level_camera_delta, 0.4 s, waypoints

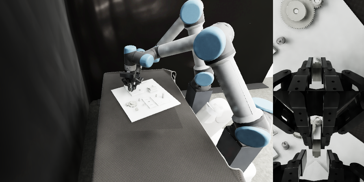R -35 621 936, -21 64 -74, -96 0 28, 30. L -45 615 903, -1 100 -3, -96 0 27, 11. Camera 696, 0 57 82, 100 1 0

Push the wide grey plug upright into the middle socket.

R500500500500500500501 L500489500500500500489
